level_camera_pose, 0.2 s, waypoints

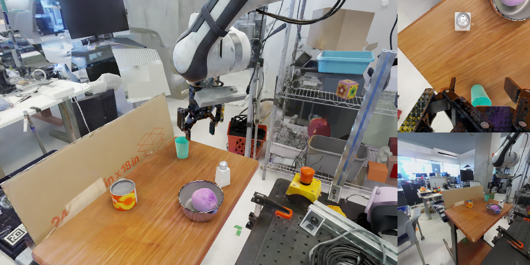R 4 405 683, -4 100 1, -88 -3 -48, 79. Camera 529, 0 50 87, 100 0 0
R501601421496600501412497452079

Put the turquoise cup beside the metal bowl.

R489604436500600500412500453078
